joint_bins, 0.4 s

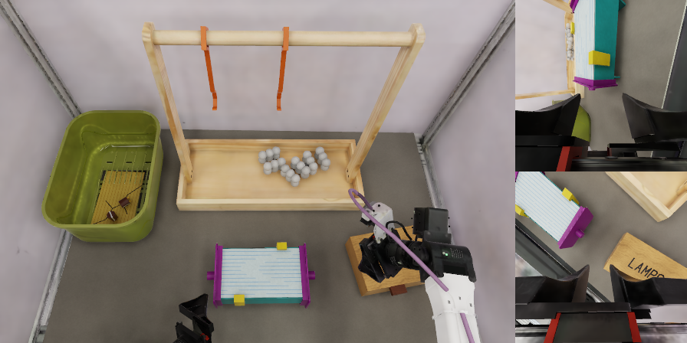R joints -7 72 69 -65 -32 -40, 261 -269 198, 37 49 -79, 65 -74 -16, 43. L joints -79 35 11 -6 -31 46, 152 113 107, 64 -62 -44, -60 -6 -79, 87. Camera 4 -2 1050, 50 0 -86, 1 -100 1

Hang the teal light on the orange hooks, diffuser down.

130 138 163 103 168 163 129 90 246 149 207 46 149 255
